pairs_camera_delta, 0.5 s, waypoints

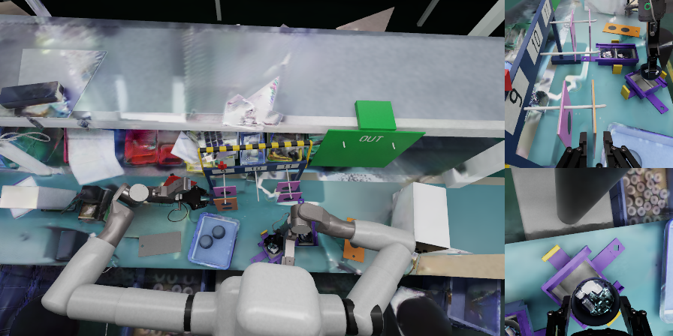R 91 316 1080, -26 57 78, -96 -25 -13, 61. L -165 120 1021, 85 14 51, 9 92 -39, 20. Camera 1222, 2 -39 -92

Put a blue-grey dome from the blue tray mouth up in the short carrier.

R: position x=+4 y=+7 z=+10 rotation rx=+0.2 ry=+11.1 rz=-3.8 grip=-13 | L: rotation rx=+0.1 ry=-0.1 rz=-0.1 grip=-1
